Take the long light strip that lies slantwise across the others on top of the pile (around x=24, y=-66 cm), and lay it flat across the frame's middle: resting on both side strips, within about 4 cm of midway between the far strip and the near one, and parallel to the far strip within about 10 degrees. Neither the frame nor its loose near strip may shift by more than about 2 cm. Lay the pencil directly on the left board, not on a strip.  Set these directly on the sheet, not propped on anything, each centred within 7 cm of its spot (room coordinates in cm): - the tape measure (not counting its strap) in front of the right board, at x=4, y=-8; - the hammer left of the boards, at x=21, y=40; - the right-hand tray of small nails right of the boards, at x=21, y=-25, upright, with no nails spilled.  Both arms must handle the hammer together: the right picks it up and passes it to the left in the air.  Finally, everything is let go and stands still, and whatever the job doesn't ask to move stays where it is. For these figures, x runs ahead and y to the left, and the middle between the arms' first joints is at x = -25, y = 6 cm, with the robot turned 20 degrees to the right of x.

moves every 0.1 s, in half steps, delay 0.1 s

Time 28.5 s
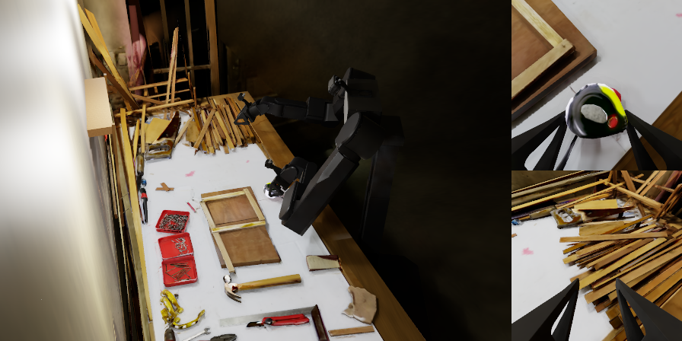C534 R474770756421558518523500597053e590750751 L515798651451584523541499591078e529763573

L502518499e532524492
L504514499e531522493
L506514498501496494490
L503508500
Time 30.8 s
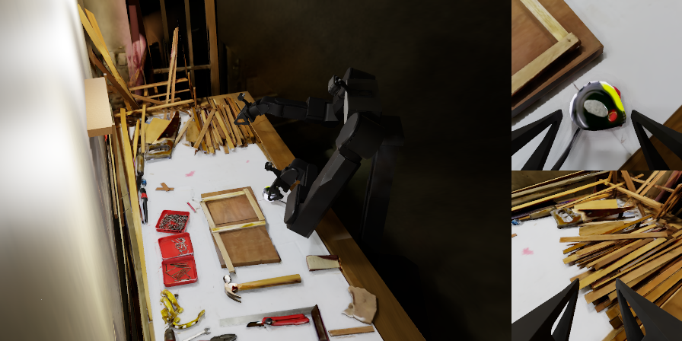C534 R474770756421558518523500597053e590750751 L516797649449584521538500592099e532765571

L452422482508504514491e494488461
L435462455507498499491
L403474424498496504484
L384472426498500504490
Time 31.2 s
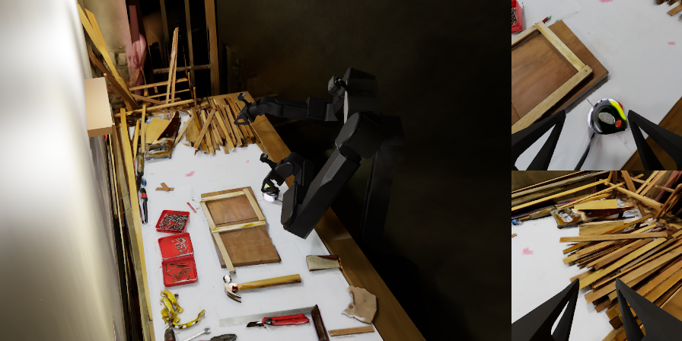C534 R474770756421558518523500597053e590750751 L505787643447581525541499591084e528759562

L370466435499506506484
L370472438495510504489
L361480442490516500483
L355484447485522497489
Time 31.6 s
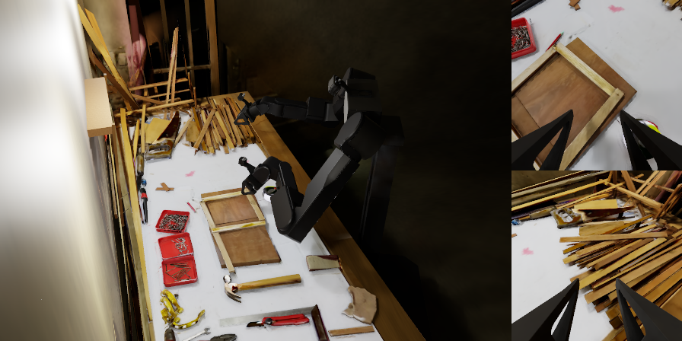C534 R474770756421558518523500597053e590750751 L487784636452582531552498585064e524750549

L345484450482524499484
L346488455480528498490e448426499
L346494455478530495484e444426520
L348498458480528491489
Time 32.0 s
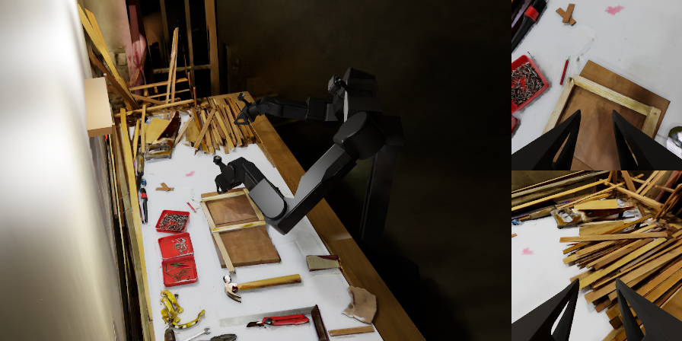C534 R474770756421558518523500597053e590750751 L459783629468589533577504563039e513734548

L362508472482522494488
L385522488486518496494
L435542496491506495500
L464546493492494496500
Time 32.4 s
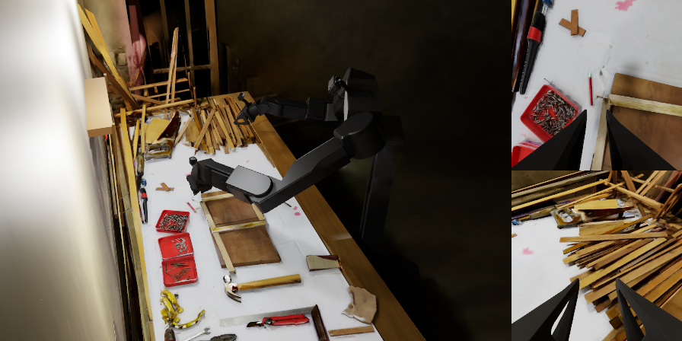C534 R474770756421558518523500597053e590750751 L437785628475592531586506551027e503723557

L489528496
L494512499
hold
L498500504
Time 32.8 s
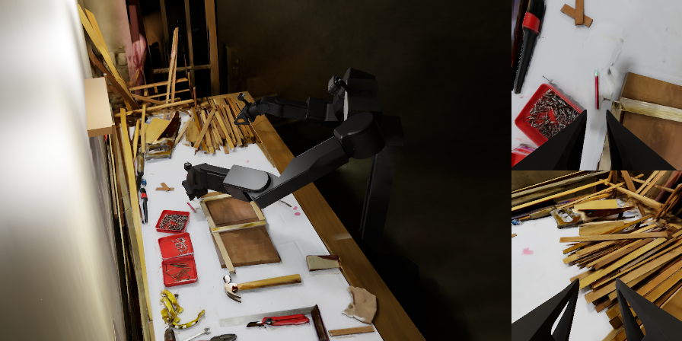C534 R474770756421558518523500597053e590750751 L436789626476592530586506551027e502723561

L499498506
L499498506
L499498506
L501500504
hold
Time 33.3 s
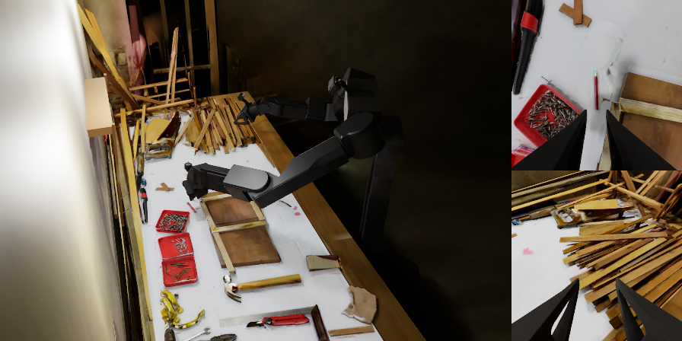C534 R474770756421558518523500597053e590750751 L436789627476592529586506551027e502723562

hold
hold
L491512505502498499500
L485524510502498496500
L478542515501496494500
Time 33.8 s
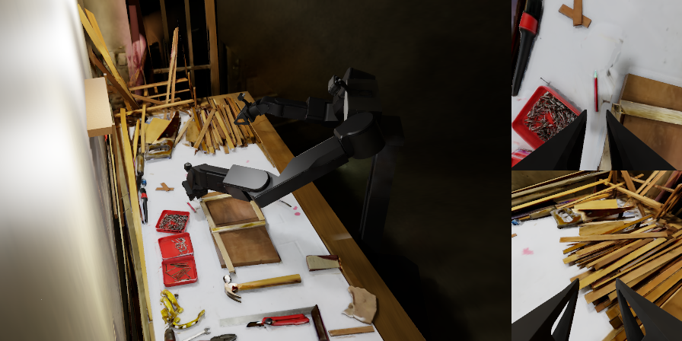C534 R474770756421558518523500597053e590750751 L435792629477593531586504550027e501723566

L471548515
L475544504499494498500
L482536497497494497500
L486526488
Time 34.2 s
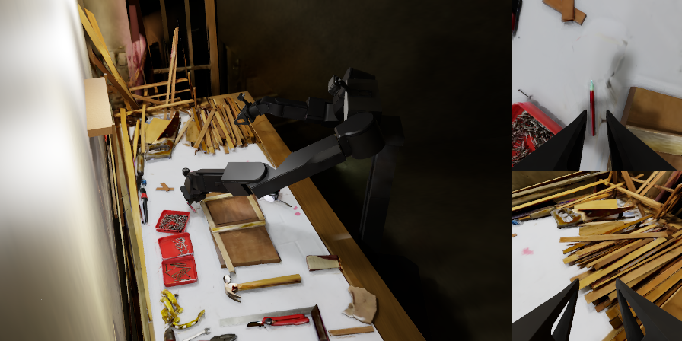C534 R474770756421558518523500597053e590750751 L433801633479592532586502550027e500724578

L488516489
L491508492
L492508493
L495508494
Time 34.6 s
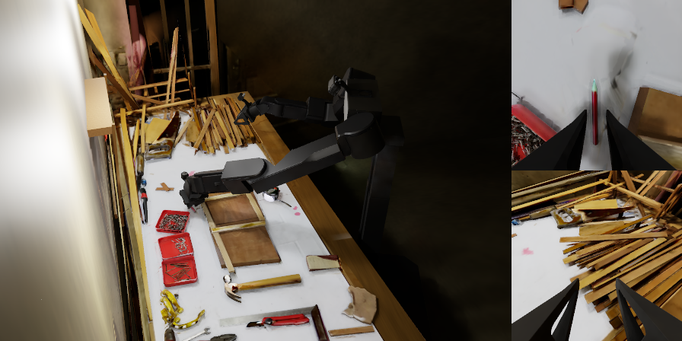C534 R474770756421558518523500597053e590750751 L431804633479593531586502551027e500723582

L499508493
L501504494498498501478
L501504494498498501478
L505506496502502499491
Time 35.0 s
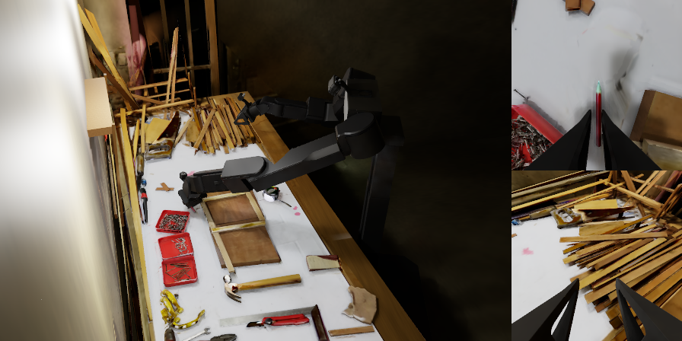C534 R474770756421558518523500597053e590750751 L430803633477592531585504553006e499723584

L506508495
L500508487
L501506494
L503506497500500500505
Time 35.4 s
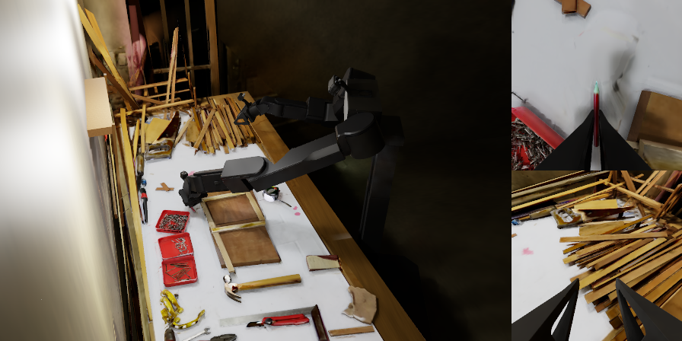C534 R474770756421558518523500597053e590750751 L431803633478592531586503552006e499723584

L502506493
L504492499
L503480497
L502454496
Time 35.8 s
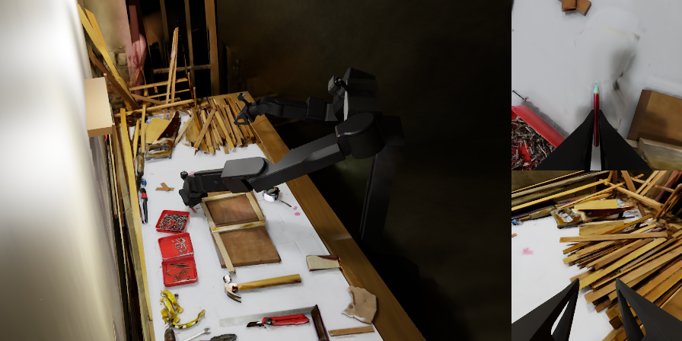C534 R474770756421558518523500597053e590750751 L431803632478593529586504552007e500723582

L497430500
L500416500507502505500
L507418497507502505500
L509430498507504505500
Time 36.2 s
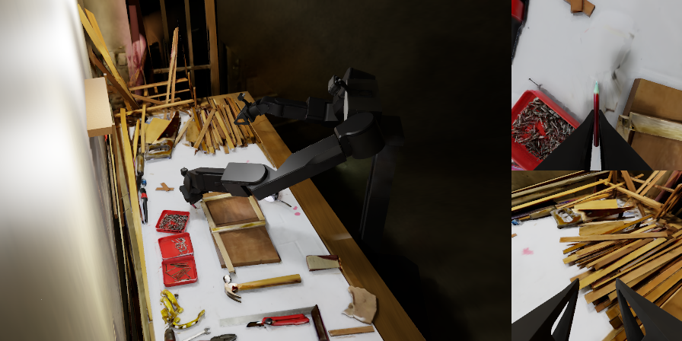C534 R474770756421558518523500597053e590750751 L433793628479594528585503553007e500723570

L509450498505504503500
L505468506507504502500e506506479
L499478508505502503500e504506492
L497488505
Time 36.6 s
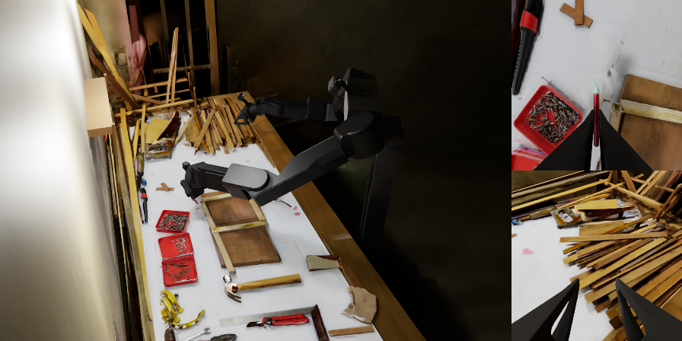C534 R474770756421558518523500597053e590750751 L435788627478593530586503552007e501723564

L495488504
L495486504
L494486502
L494488502
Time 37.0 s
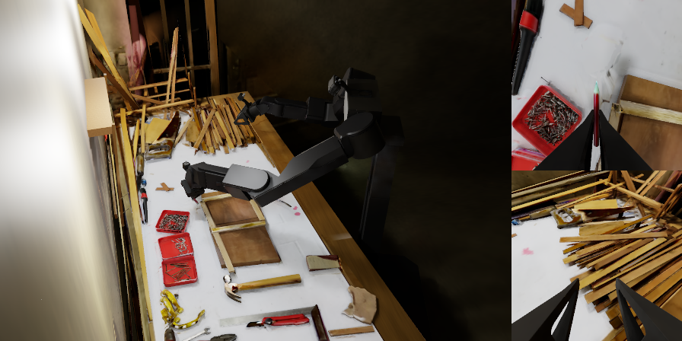C534 R474770756421558518523500597053e590750751 L435788628478593530586503552007e502723564

L494490499
L497494500
L497494500
L496494501
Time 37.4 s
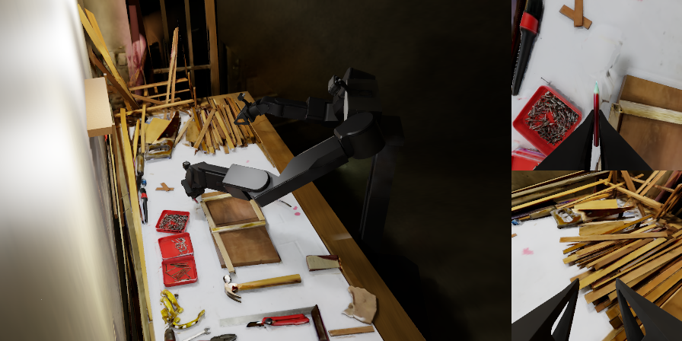C534 R474770756421558518523500597053e590750751 L435788628478593530586503552007e502723563

L496494501
L497496500
L497494500
L497496500
L497496500
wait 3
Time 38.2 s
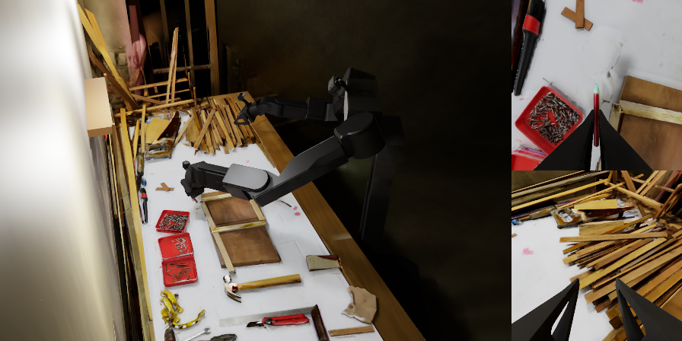C534 R474770756421558518523500597053e590750751 L435787628478593530586504552007e503723561

L514500486502496499500
L527500473502492499500
L559504445500490500500
L590518433499486496500
L612516425502488496500
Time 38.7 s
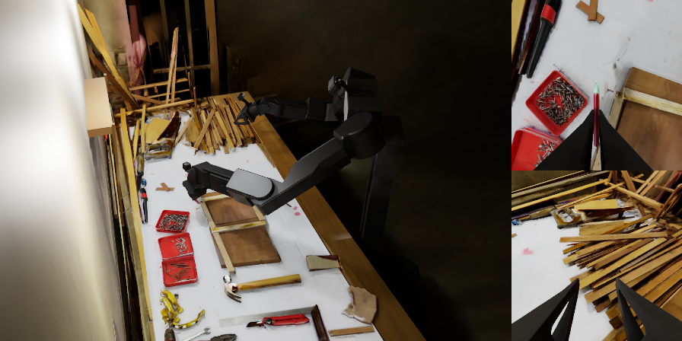C534 R474770756421558518523500597053e590750751 L441785616474593526578504562007e509726548

L613504427503486500500
L616496427503486500500
L616498427502486499500e594522404
L615500426502486499500e598514411
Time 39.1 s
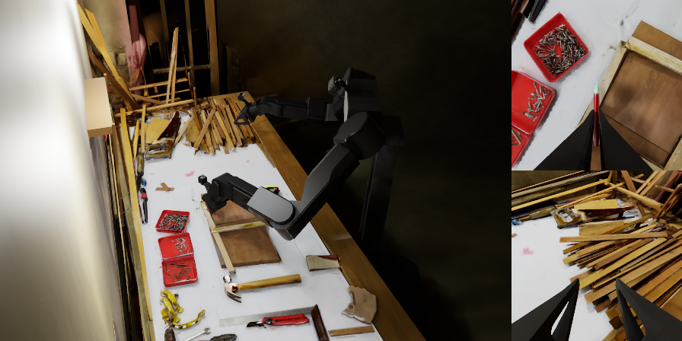C534 R474770756421558518523500597053e590750751 L458785599470593523569504573007e523729529

L613502424503484500500
L612498415502484499500
L610498414502484499500
L607502419499484498500
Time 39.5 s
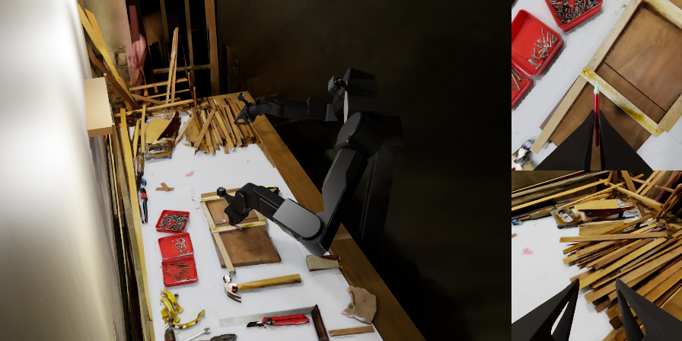C534 R474770756421558518523500597053e590750751 L480784578466592518554504584007e543726510

L605508426499484496500
L574536458500492497500e556486470
L543564481499498498500e532518495
L521570504
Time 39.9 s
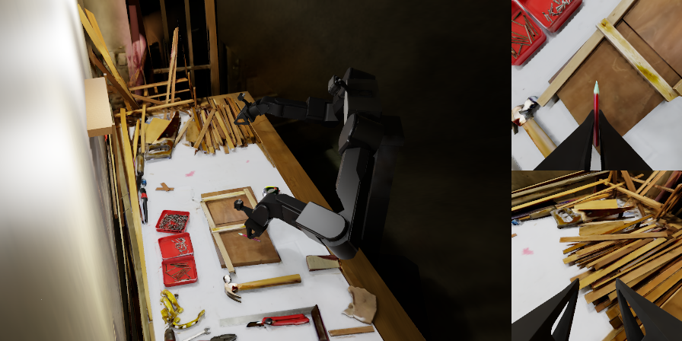C534 R474770756421558518523500597053e590750751 L494788566463592515547505588007e555720501

L514564504501500494500
L508548504
L514544504499500493500
L515532506
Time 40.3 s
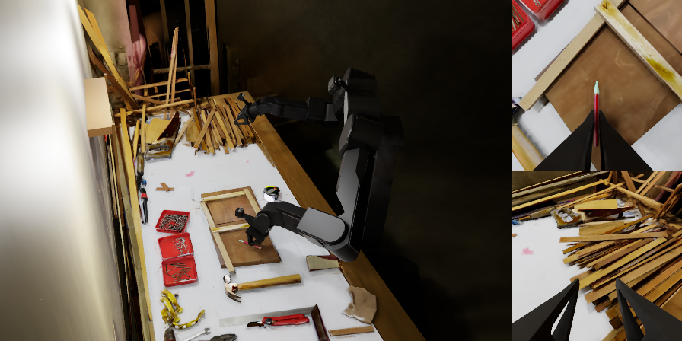C534 R474770756421558518523500597053e590750751 L493795566464592515547504588007e556723502

L513524507
L513520507
L513520507
L513520507
L513520507
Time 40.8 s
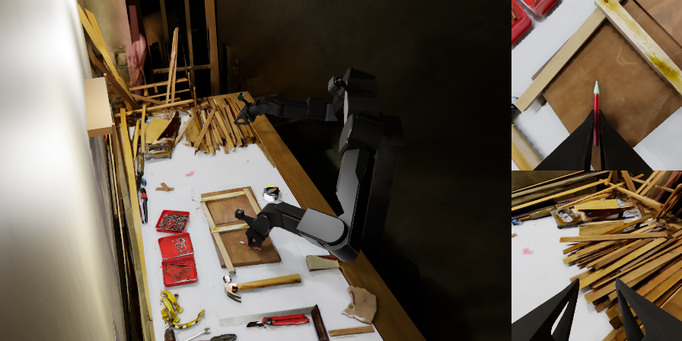C534 R474770756421558518523500597053e590750751 L494796566465592515547504588007e556724503

L512516506
L505508503
L503504500
hold
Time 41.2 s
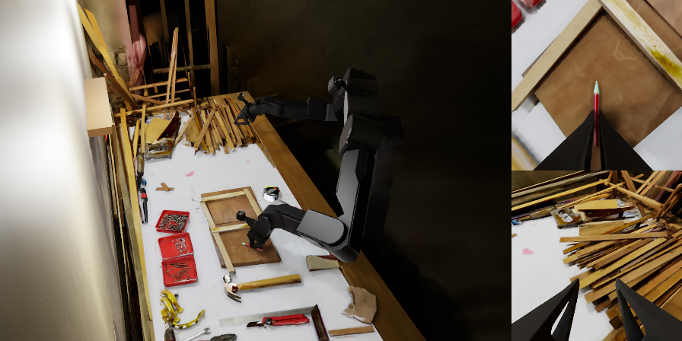C534 R474770756421558518523500597053e590750751 L495797566466593515547503588007e556725503

hold
L501502502500500500519
L501502502500500500519
L500500500500500500512
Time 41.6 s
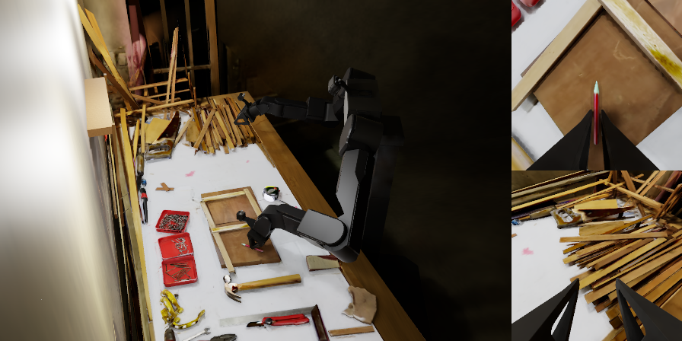C534 R474770756421558518523500597053e590750751 L495798567466593515547503588023e556725503

hold
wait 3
L499480498
L500460500
L482426509501508504500
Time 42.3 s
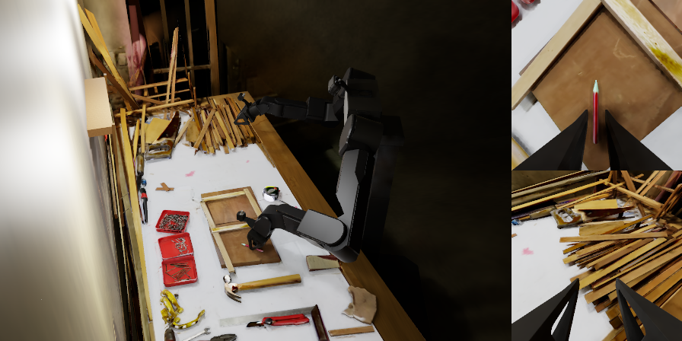C534 R474770756421558518523500597053e590750751 L496798567467593514547503588024e556725503

L464400513501516507500
L416408526496534514500
L391436544493550513500
L367468548490552510500
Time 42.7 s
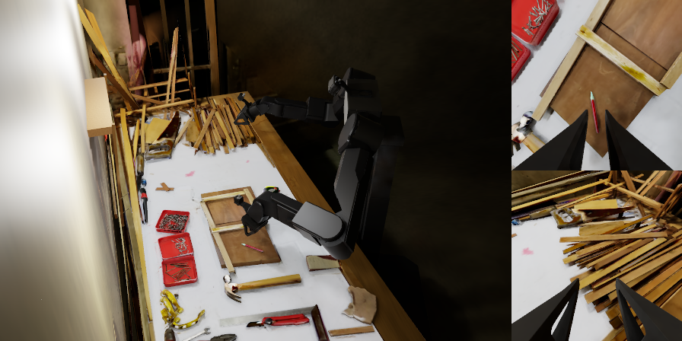C534 R474770756421558518523500597053e590750751 L489784572470593520565506575024e550721504

L363484553491556508500
L358486550489556509500
L355484543489554509500e386496592
L357482546491554508500e382480605
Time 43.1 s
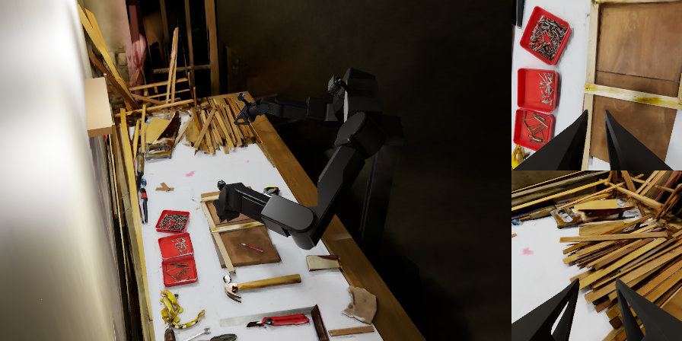C534 R474770756421558518523500597053e590750751 L462780586477593527595516528024e527722521

L358482550491552508500
L372492542491544505500
L385502542491534502500
L431522522494514499500
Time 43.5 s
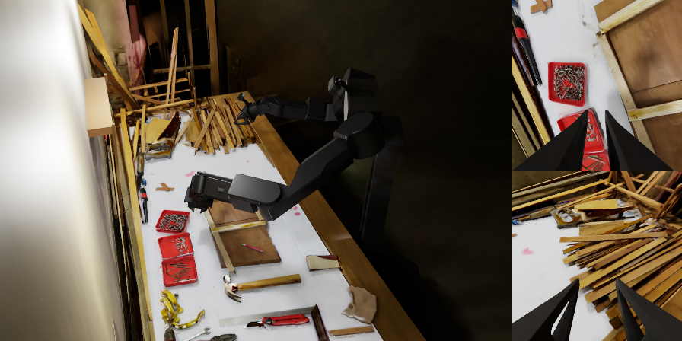C534 R474770756421558518523500597053e590750751 L441780597482594530597522491024e508716541

L468528511
L491522489
L496510483
L497498493
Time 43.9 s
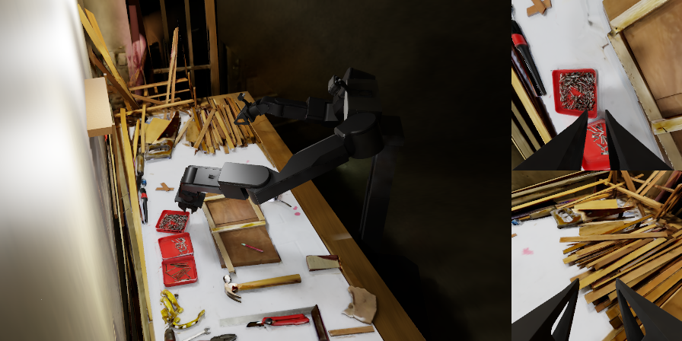C534 R474770756421558518523500597053e590750751 L434784600483594529597521487024e501712554

L498498494
L498498494
L497498497
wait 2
L494516502493498501500
L492534506486494501500
L491556518484494500500
L493574536487498500500
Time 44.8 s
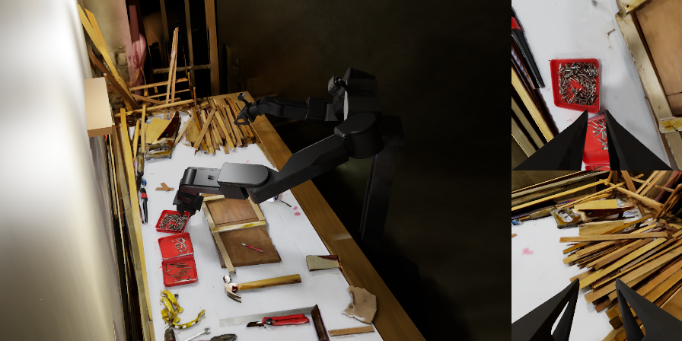C534 R474770756421558518523500597053e590750751 L432788598480596521597522489024e500713557

L499570527490498498500
L503556513496498495500
L496536495
L496526495
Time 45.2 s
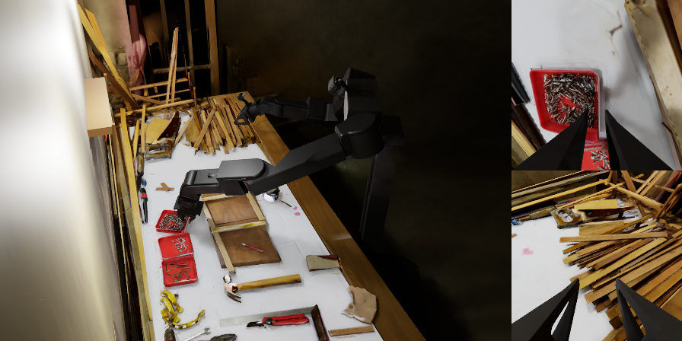C534 R474770756421558518523500597053e590750751 L430800602480597517597521489024e498715570

L498514504499500498495
L500504510499500498495
L499498508500500500493
L499496508501500502493
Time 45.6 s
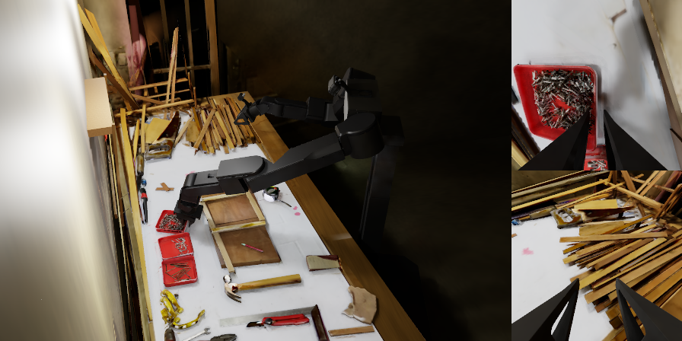C534 R474770756421558518523500597053e590750751 L430803602481597516597521490017e498716574

L501496507501502502493
L502496512503502500495
L501498504502500499495
L500500503502500499495
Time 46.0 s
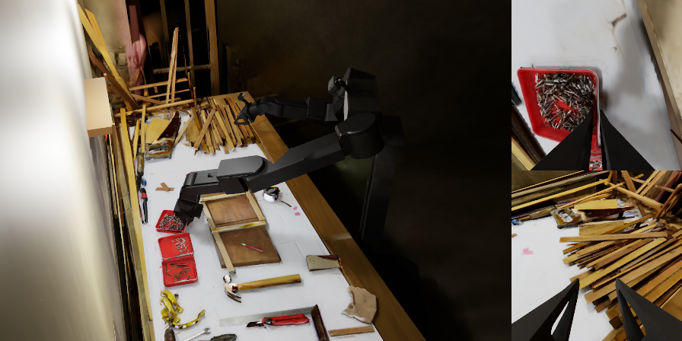C534 R474770756421558518523500597053e590750751 L430802603481597517597521489004e498715574

L499498496
L497500497
hold
hold
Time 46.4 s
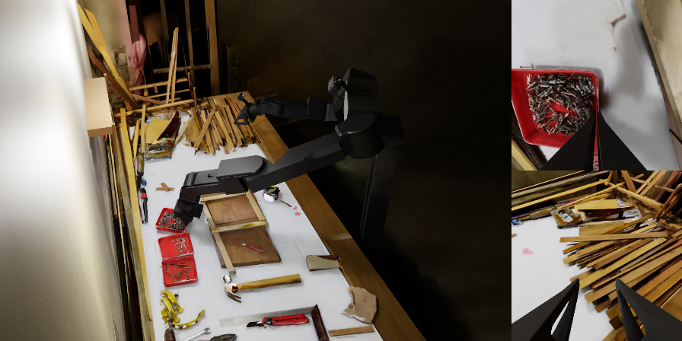C534 R474770756421558518523500597053e590750751 L430802603481597517597521490002e498715574

hold
hold
L500486500
L501470502
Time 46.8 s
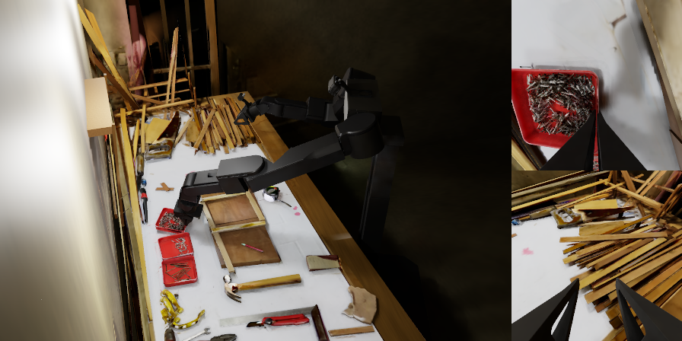C534 R474770756421558518523500597053e590750751 L430802602481597514597520489002e498715573

L500452510
L494442502505500503500
L494436499505500503500
L495430509507502505500
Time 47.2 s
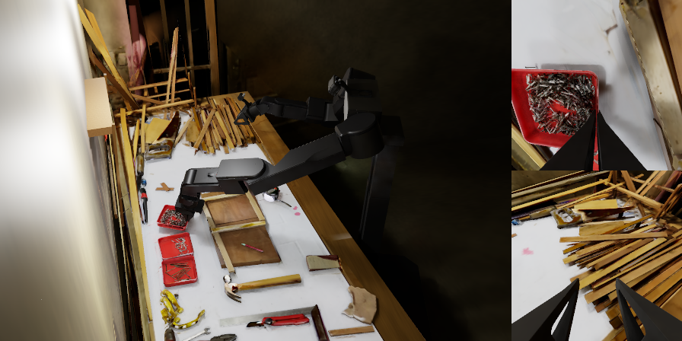C534 R474770756421558518523500597053e590750751 L433796603484598513598518489001e498715567

L494430515508502507500
L498434517507502505500
L496454508505502503500
L493472503507500505500
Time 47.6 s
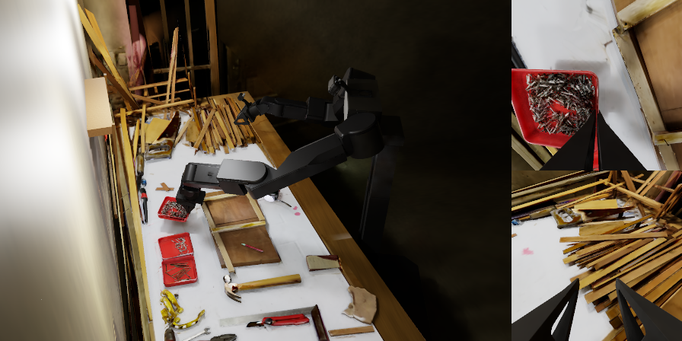C534 R474770756421558518523500597053e590750751 L434788605483597515598519488001e499714562

L490480498e504502489
L492484496
L496490495
L499492496
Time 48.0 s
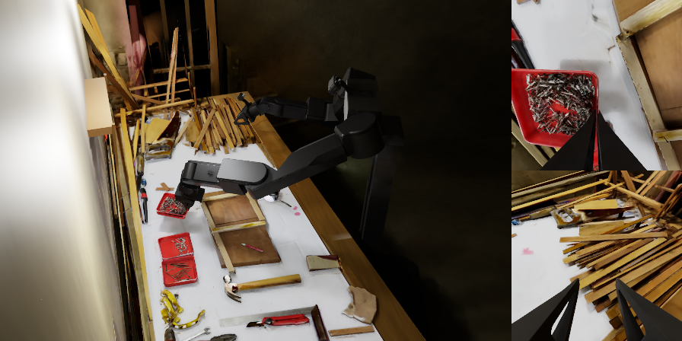C534 R474770756421558518523500597053e590750751 L433786606481597516597521489001e500714561

L499496496
L499496498
hold
hold
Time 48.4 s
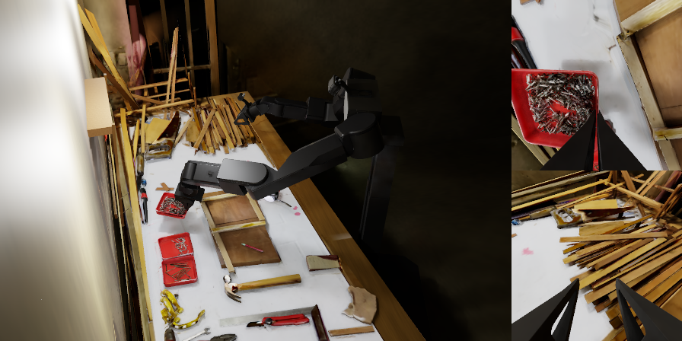C534 R474770756421558518523500597053e590750751 L432785605481597516597521490001e500714560

hold
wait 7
L507500512
L513500526
L526500551502498499500
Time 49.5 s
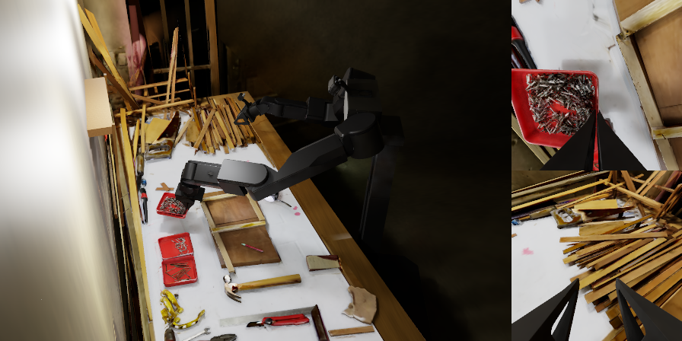C534 R474770756421558518523500597053e590750751 L434785606481597516597521490001e500716560

L532498569500496497500
L545498597503498497500
L555496623505498496500
L568494648506502498500
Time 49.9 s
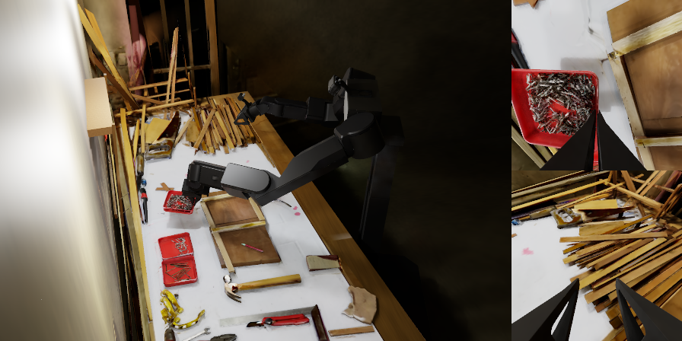C534 R474770756421558518523500597053e590750751 L439785614482598512598518498001e502722561

L570492651506500498500
L574490649507500497500
L571490643505498496500
L573490642505498496500
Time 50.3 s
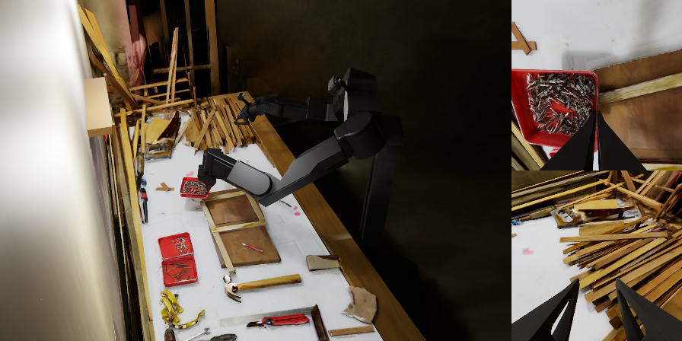C534 R474770756421558518523500597053e590750751 L453784642484598511599516504001e504732573

L575490645506498495500
L576490642506498495500
L576490639505498496500e503496593
L571494630502498496500e500484592
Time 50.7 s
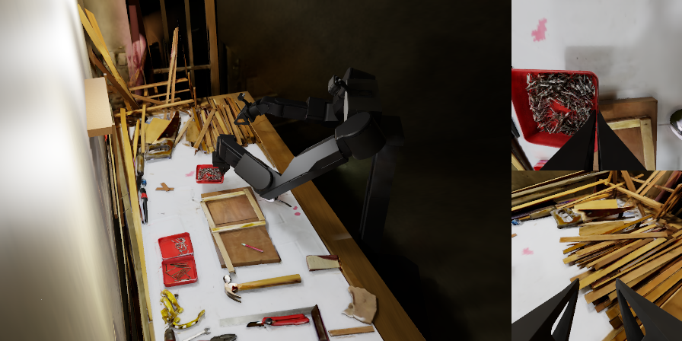C534 R474770756421558518523500597053e590750751 L467784667488598513599511512001e506737589

L564496618497500500500
L540514591
L527544563
L512568521e502488534
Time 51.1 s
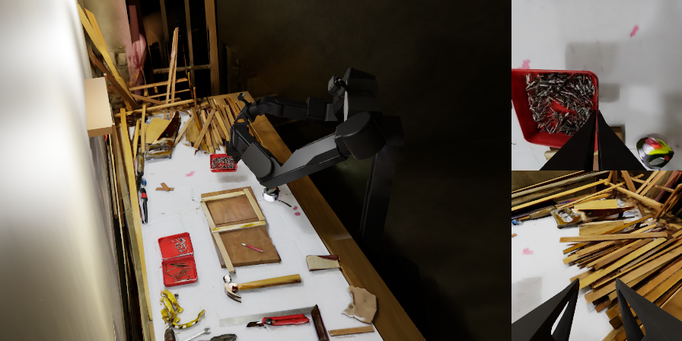C534 R474770756421558518523500597053e590750751 L476786686487598516599511511001e508736603

L508578501495496497500e502490522
L498560491491500502500
L495536497
L498526501
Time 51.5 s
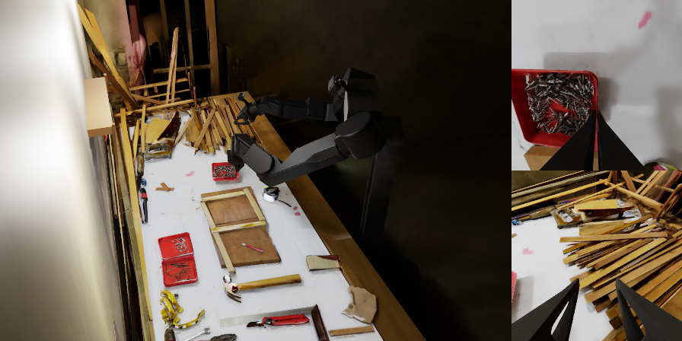C534 R474770756421558518523500597053e590750751 L476798685488598514599510514001e509736606

L503522507
L509514511
L512506511
L510502512
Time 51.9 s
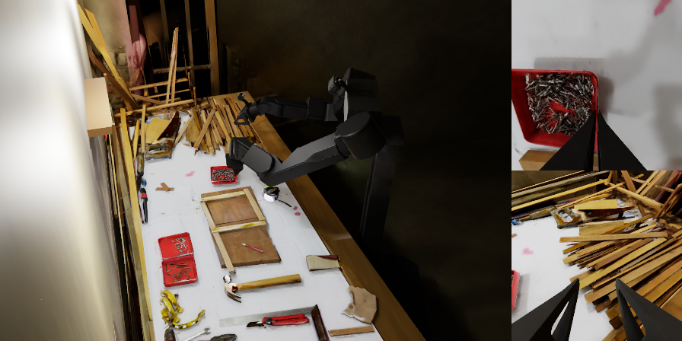C534 R474770756421558518523500597053e590750751 L476801684488598513598510514001e509736606

L510500512
L510500512
L510500512
L506500511
L504502505
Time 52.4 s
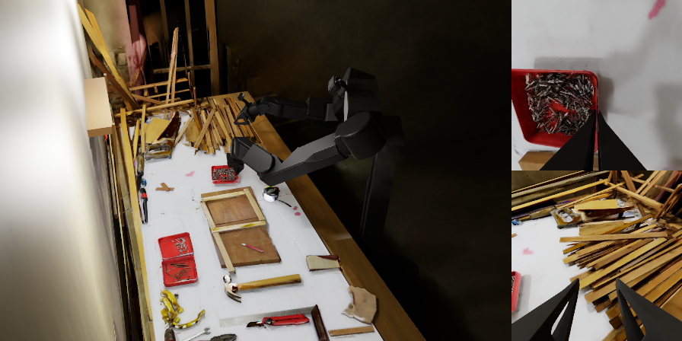C534 R474770756421558518523500597053e590750751 L477800685488598513599510513001e509736607

hold
hold
hold
L500500500500500500519
L500500500500500500519
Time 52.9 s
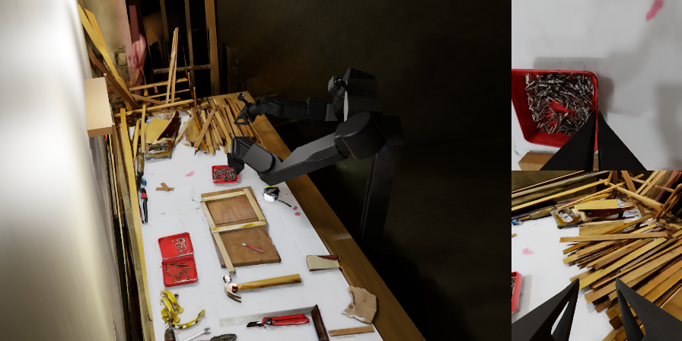C534 R474770756421558518523500597053e590750751 L477801686488598513599510513005e509736608

L500500500500500500512
hold
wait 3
L500480500
L500462500
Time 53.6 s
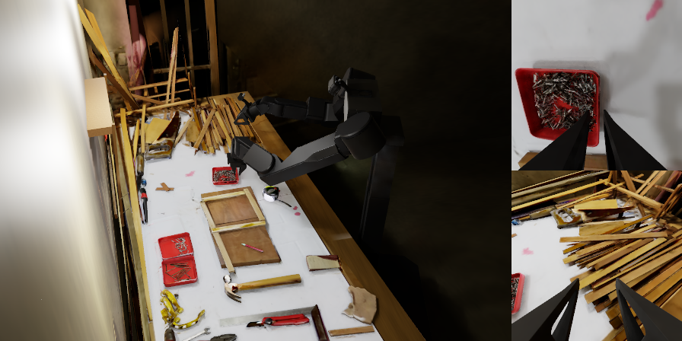C534 R474770756421558518523500597053e590750751 L477801685488599511599511513019e509735607

L497426503
L494400502
L480394472512488508500
L480404447516480510500e470480409
